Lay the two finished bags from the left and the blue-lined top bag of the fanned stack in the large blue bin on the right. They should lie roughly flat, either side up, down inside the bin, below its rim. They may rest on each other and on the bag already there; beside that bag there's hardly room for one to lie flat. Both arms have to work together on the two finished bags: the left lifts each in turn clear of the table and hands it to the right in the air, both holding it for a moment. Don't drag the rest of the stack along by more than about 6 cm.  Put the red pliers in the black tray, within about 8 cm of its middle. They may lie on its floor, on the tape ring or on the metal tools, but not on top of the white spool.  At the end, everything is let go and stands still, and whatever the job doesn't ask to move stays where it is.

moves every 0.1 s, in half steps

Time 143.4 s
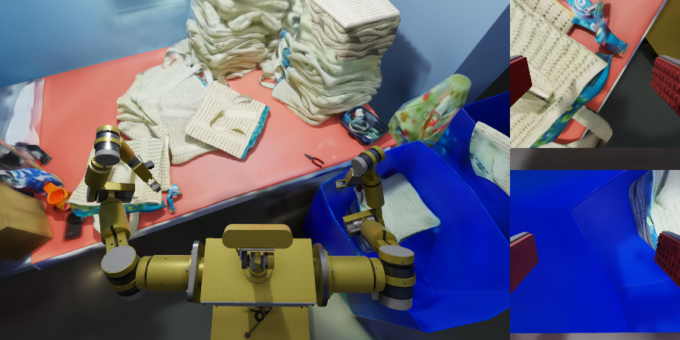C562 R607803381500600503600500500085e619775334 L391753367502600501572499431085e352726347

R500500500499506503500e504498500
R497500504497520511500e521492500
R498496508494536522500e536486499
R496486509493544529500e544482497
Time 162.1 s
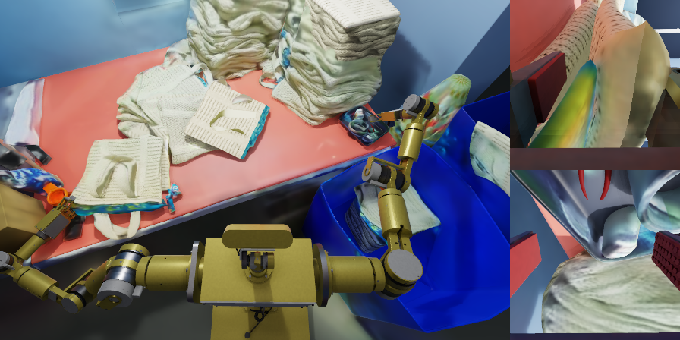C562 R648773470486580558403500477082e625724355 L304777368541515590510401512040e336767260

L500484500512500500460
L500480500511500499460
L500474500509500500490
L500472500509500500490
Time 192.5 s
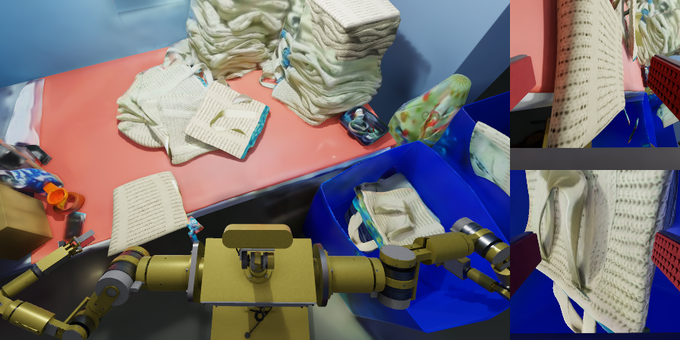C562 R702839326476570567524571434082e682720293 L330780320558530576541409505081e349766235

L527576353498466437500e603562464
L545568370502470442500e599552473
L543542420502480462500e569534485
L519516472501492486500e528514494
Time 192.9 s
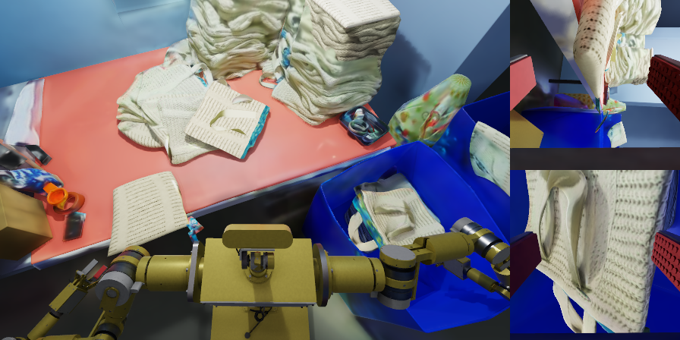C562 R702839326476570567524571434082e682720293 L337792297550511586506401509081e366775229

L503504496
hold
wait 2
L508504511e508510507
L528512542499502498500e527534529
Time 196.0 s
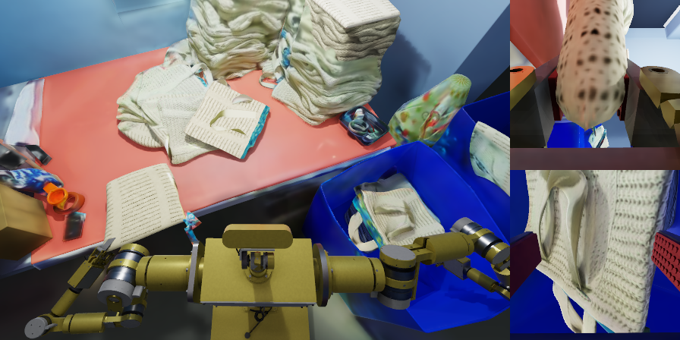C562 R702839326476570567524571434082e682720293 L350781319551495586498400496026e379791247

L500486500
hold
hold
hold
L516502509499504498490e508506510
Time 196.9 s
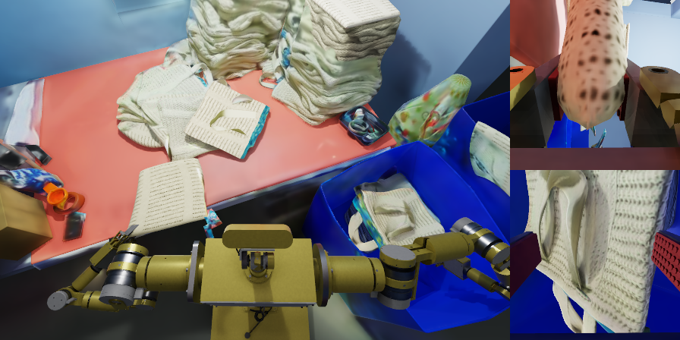C562 R702839326476570567524571434082e682720293 L378780335569491572486401500026e390797264

L676450597508544493490e576518634
L659440577508538498490e570504624
L624440555510528501490e557494601
L575458532508518502490e535492563
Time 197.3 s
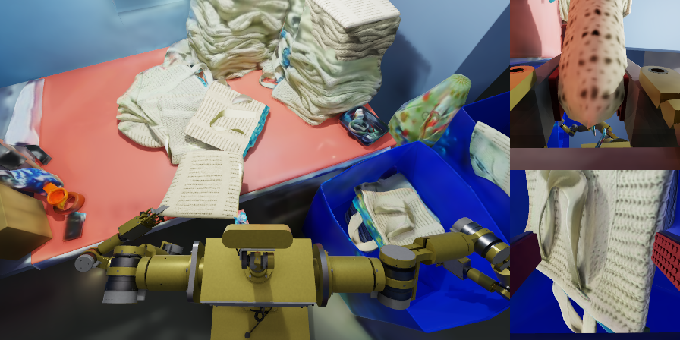C562 R702839326476570567524571434082e682720293 L408769350585487551485401499026e403798287

L526484511503506501490e511496524
L504496503
hold
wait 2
L503498510499502498490e499498510
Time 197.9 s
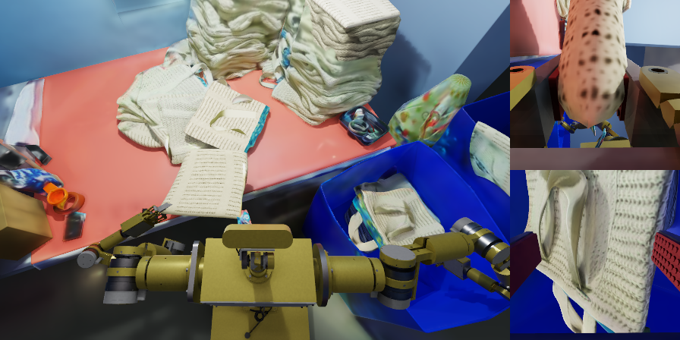C562 R702839326476570567524571434082e682720293 L410768351585487550485401499026e404798290

L513492541499508494490e499494532
L525482580500514491490e500486562
L543470608497518490490e502476588
L566460628495524496490e506464606
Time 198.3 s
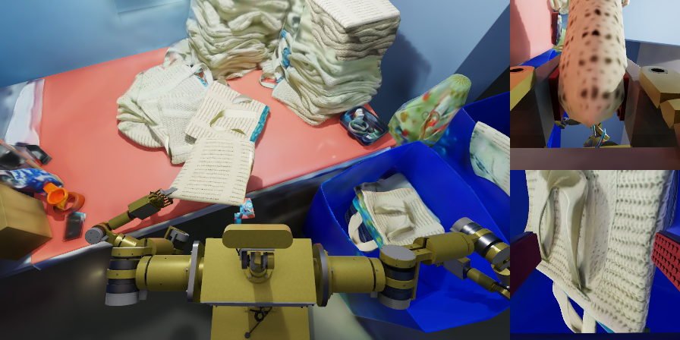C562 R702839326476570567524571434082e682720293 L417764370590483541480402505026e404794305

L588450636496528502490e504450616
L604442632497528511490e509438616
L613442618497526520490e508430610
L609446600500520525490e509428595
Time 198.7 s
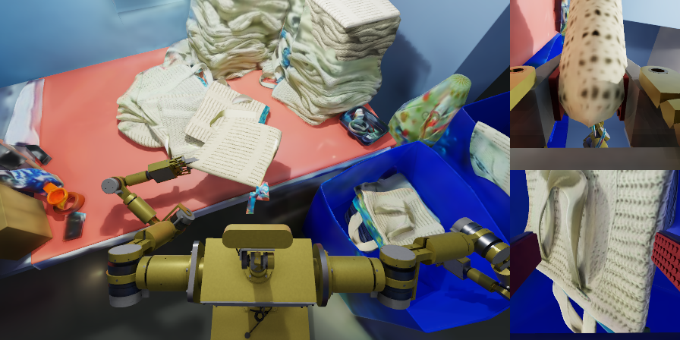C562 R702839326476570567524571434082e682720293 L439754398597495524492401511026e406781328

L593454579504516528490e509430579
L571464555504512523490e506442561
L542476532503504514490e504466532
L515490510503502505490e504488511
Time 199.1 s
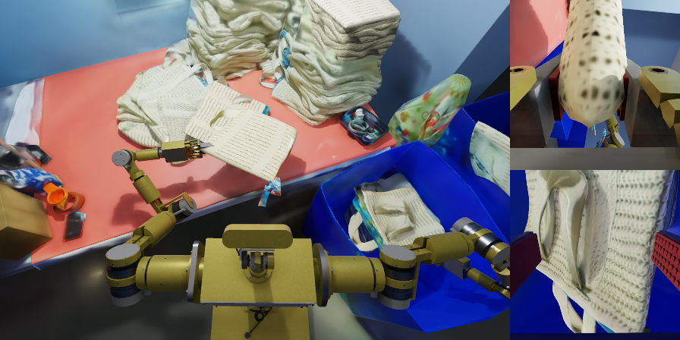C562 R702839326476570567524571434082e682720293 L452748409598508517506401510026e407771339

hold
hold
hold
hold
R489484504503498501500e503484496
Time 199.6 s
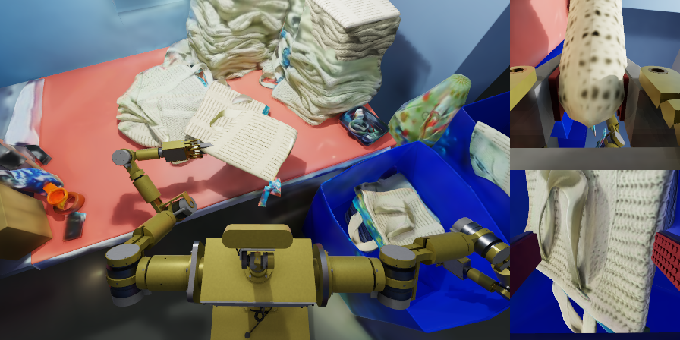C562 R701838326476570567524572434082e682719292 L452748409598508517507401510026e407771340

R460446510511492508500e506460481
R427402517524486514500e507442459
R404378516533482518500e507436442
R395372507536482519500e503444430
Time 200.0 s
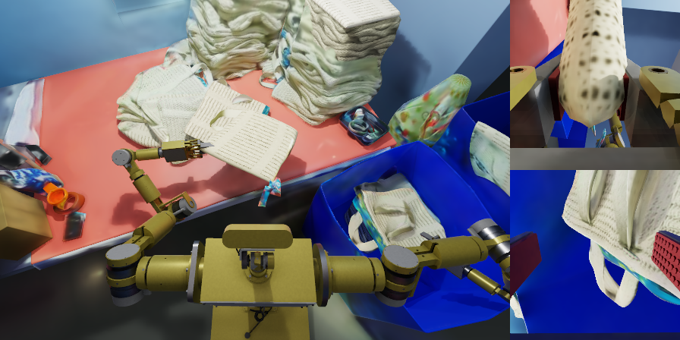C562 R683817327459553574522585452082e683709284 L452748409598508517507401510026e407771340

R408388503532486517500e500458434
R440430499521492514500e500478454
R479474503509496504500e498496480
hold
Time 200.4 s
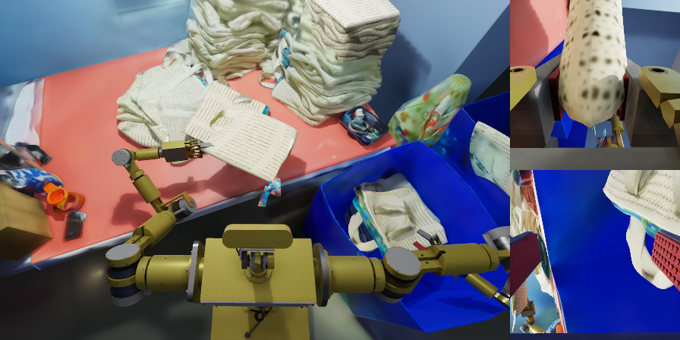C562 R672805328452540578518592464082e683703276 L452748409598508517507401510026e407771340

hold
hold
hold
R487500523504500503500e501504506
R449500590511498508500e501514527
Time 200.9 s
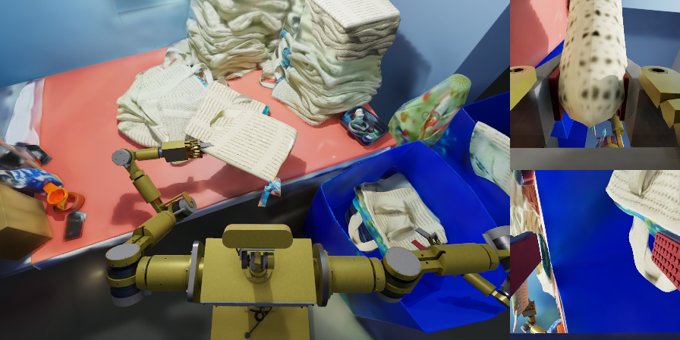C562 R670805333451538579516593466082e683704278 L452748409598508517507401510026e407771340

R391488667520494516500e499522557
R328456724529488523500e492524586
R272416741530480525500e482512608
R355438634518486515500e487502564
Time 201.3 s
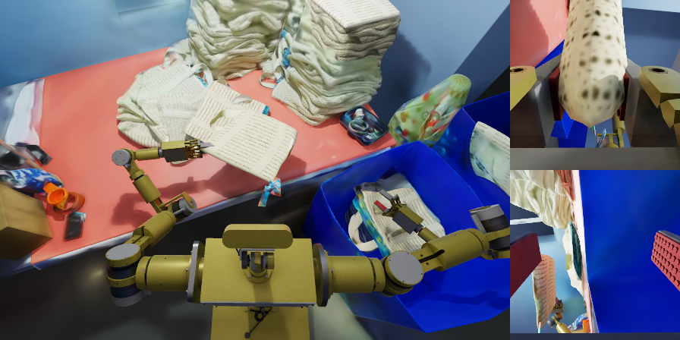C562 R634795375440515578504599484082e681707295 L452748409598508517507401510026e407771340

R330410614515480515500e478490569
R227356638519468517500e458466603
R316392576513476511500e470474566
R319394531510472506500e464464559
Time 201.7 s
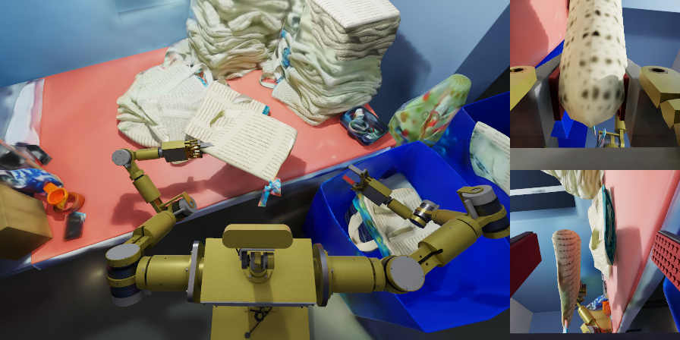C562 R592773396426502567497600494082e674702310 L452748409598508517507401510026e407771340

R245360509511462503500e444440576
R251362470512460500500e437430569
R316404448509466495500e447442545
R395448457504478495500e469462522
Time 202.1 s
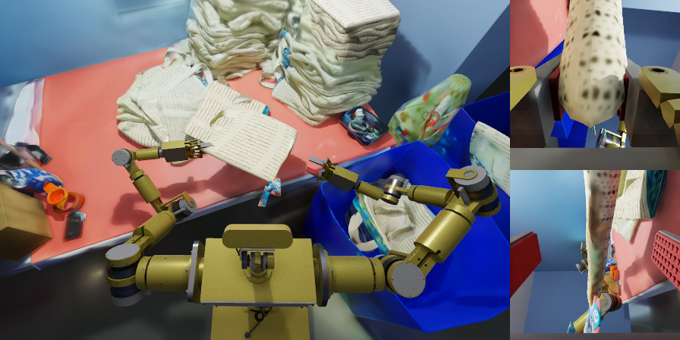C562 R547749390411499546499600500082e664691322 L452748409598508517507401510026e407771340

R464480483502492499500e488484507
R494496497
hold
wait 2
R471504523501500497500e481506524
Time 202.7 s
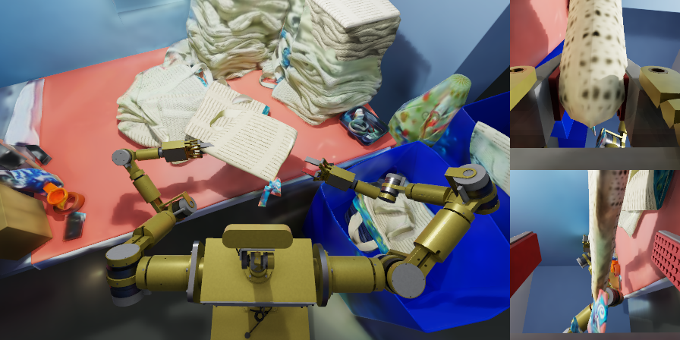C562 R543748390410500544500600500082e661690325 L452748409598508517507401510026e407771340

R398512567503502496500e437526580
R335514581500500500500e399550615
R352512547496496505500e412550589
R434504513e462524535
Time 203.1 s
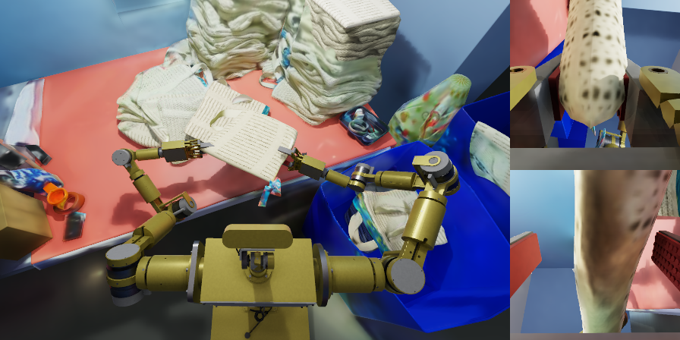C562 R517750402410499544499600500082e646697341 L452748409598508517507401510026e407771340

R486502499
hold
hold
hold
R500500500500500500460
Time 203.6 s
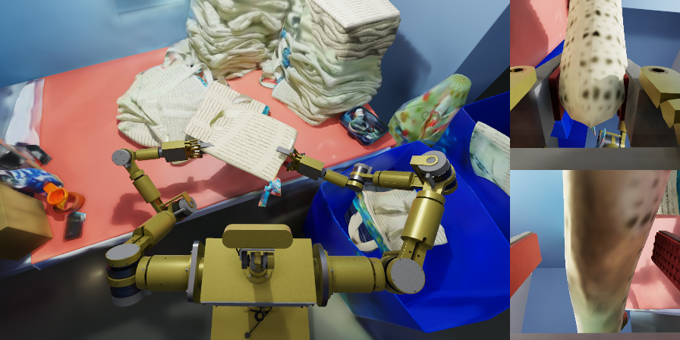C562 R516750402410499544499600500077e645698342 L452748409598508517507401510026e407771340

R500500500500500500460
R500500500500500500460
R500500500500500500460
R500500500500500500467
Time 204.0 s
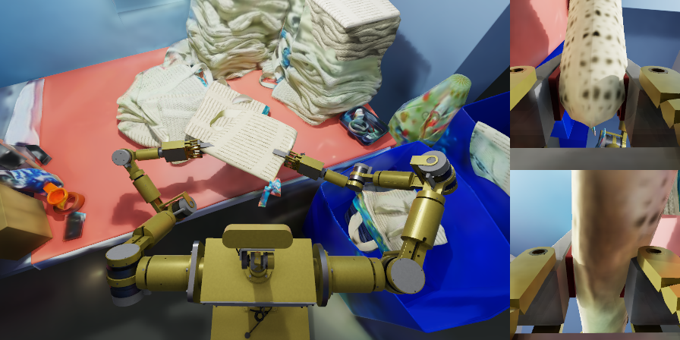C562 R516750402410499544499600500017e645698342 L452748409598508517507401509026e407771340

R500500500499500498480
R500500500499500498486
R500500500502500499486
R500500500500500500486
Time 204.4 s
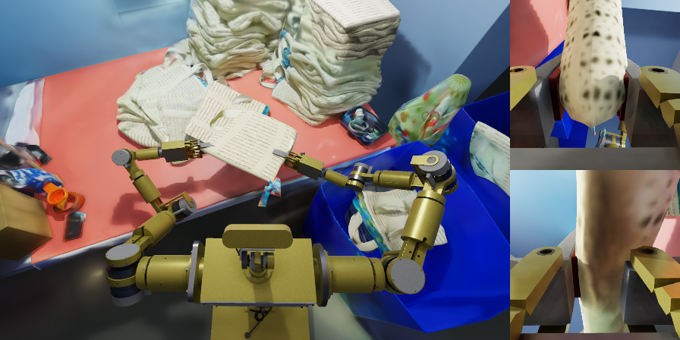C562 R516750403410499544499600501015e645697342 L452748409598508517507401509026e407771340

hold
hold
hold
hold
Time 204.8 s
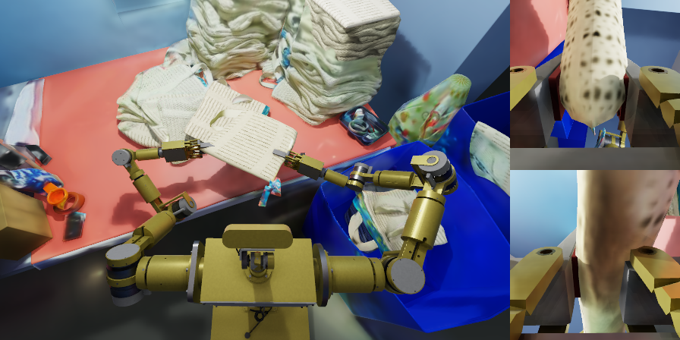C562 R516750403410499544500600500014e645697342 L452748409598508517507401510026e407771340

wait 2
L500500500500500500540
L500500500500500500540
L500500500500500500540
L500500500500500500534
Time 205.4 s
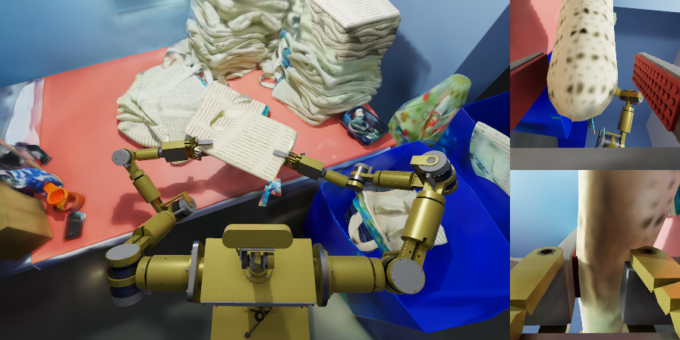C562 R517751403410500544500600499014e645697342 L452748409598508517507401510068e407771340

L500500500500500500519
L500500500500500500511
hold
hold
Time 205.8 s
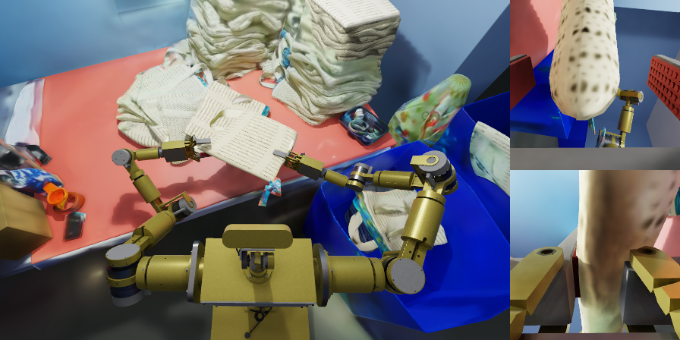C562 R517751403410500544500600499014e646698342 L452748409598508517507401510082e407771340

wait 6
R517504507503504501490e507504496
R560512522504510503490e526510486
R619528535505516502490e551516468
R676542538508524502490e571520447
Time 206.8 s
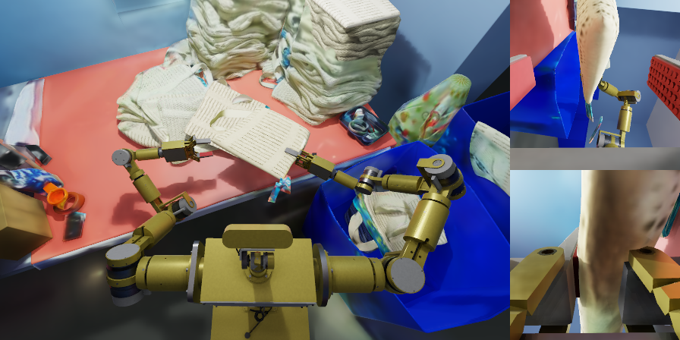C562 R535754407415496552498600505013e653700336 L452747409598508517507401510082e407771340

R719556521509528500490e582524430
R749568489510530497490e590524410
R766574448507532496490e587524393
R763576402503530494490e581516381
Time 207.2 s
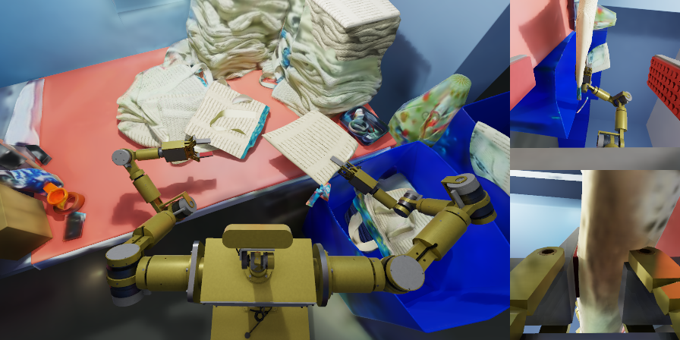C562 R589767401428493569501599512013e671704316 L452747409598508517507401510082e407771340

R748568357501526493490e569510371
R721556324498524492490e554502366
R684538303494522494490e539494367
R643520299493518495490e524488377
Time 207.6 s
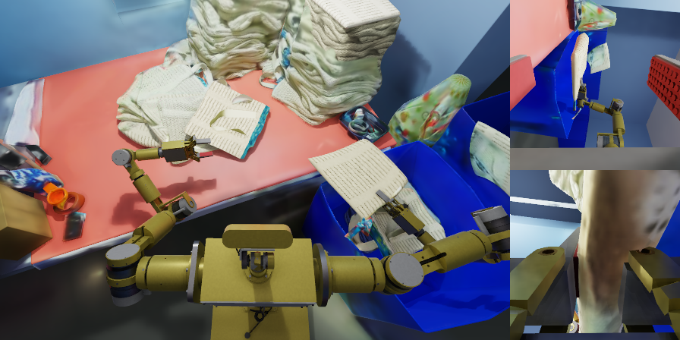C562 R632777362440497580508599510013e682704289 L452747409598508517507401510082e407771340

R604504311492514498490e511484391
R572492340491512500490e504484411
R546488379493510499490e498484435
R522492431496506500490e498492462
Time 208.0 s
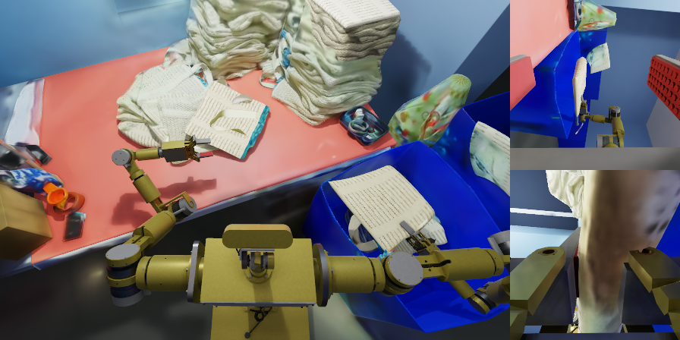C562 R646775331446501584508600504013e683701272 L452747409598508517507401510082e407771340

R508498477e499498485
R503500496
hold
hold
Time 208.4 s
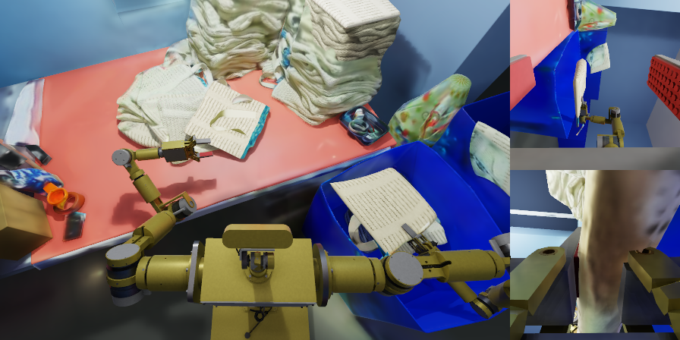C562 R646775329446502584508600503013e683701272 L452747409598508517507401510082e407771340

hold
R517522511494502497490e499502507
R564576538478508485490e501506540
R613632561464514476490e500520580
R640660572458518473490e497540599
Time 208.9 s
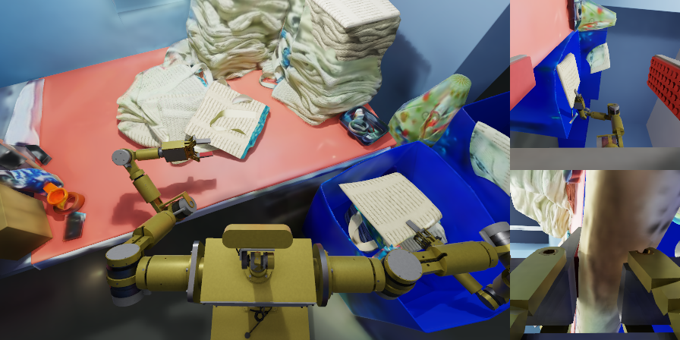C562 R665795339456525586521596483012e683704281 L452747409598508517507401510082e407771340

R639662567461520474490e494552597
R609632557472518481490e490558578
R563586532483512489490e493542545
R521534509494504497490e497516515
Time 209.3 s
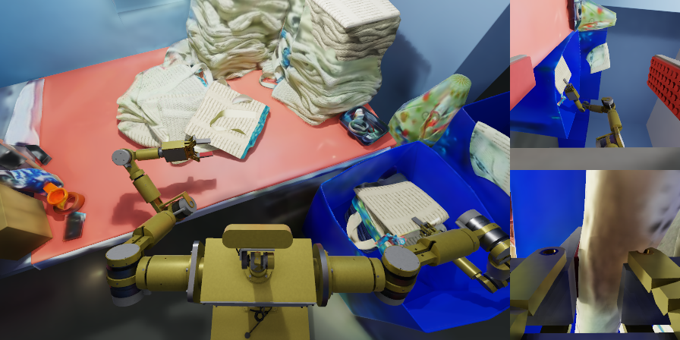C562 R685819349470545584528589463012e682713296 L452747409598508517507401510082e407771340

R501506502
hold
hold
hold
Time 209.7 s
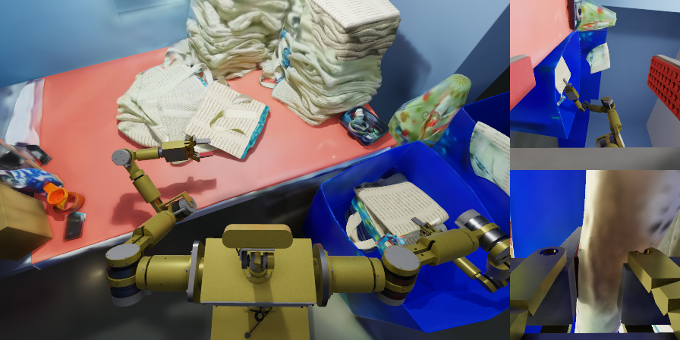C562 R685819349470545584528588463012e682714296 L452747409598508517507401510082e407771340

R503510496497500499540
R503522494496500500540
R502526495494502501540
R501526493494502501540
